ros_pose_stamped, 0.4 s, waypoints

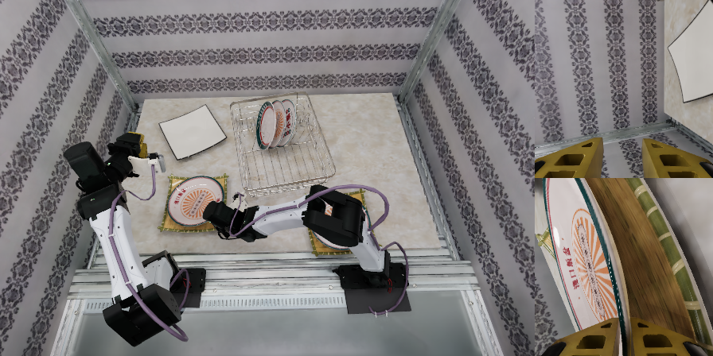R 197 188 49, 50 55 -67, -45 -50 -74, 4. L 297 341 318, 93 -22 -28, -28 6 -96, 22. Camera -196 -2 939, 51 1 -86, -2 -100 -2
right_pose: {position: {x: 0.1972, y: 0.1875, z: 0.0490}, orientation: {x: -0.853, y: 0.327, z: -0.149, w: 0.379}}
right_gripper: {position: 0.0041}
left_pose: {position: {x: 0.2966, y: 0.3412, z: 0.3182}, orientation: {x: -0.498, y: 0.628, z: -0.469, w: 0.371}}
left_gripper: {position: 0.0223}

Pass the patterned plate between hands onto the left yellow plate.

right_pose: {position: {x: 0.1956, y: 0.1875, z: 0.0508}, orientation: {x: -0.865, y: 0.327, z: -0.129, w: 0.358}}
right_gripper: {position: 0.0168}
left_pose: {position: {x: 0.2966, y: 0.3413, z: 0.3184}, orientation: {x: -0.498, y: 0.628, z: -0.469, w: 0.372}}
left_gripper: {position: 0.0229}
